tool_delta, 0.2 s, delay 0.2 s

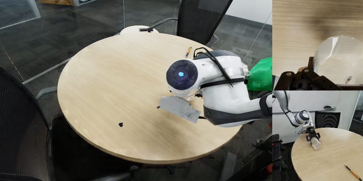R 226 471 478, 36 73 59, -85 -1 52, 82. Camera 512, 1 70 71, 100 -1 0

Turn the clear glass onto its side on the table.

R504509502500497500460
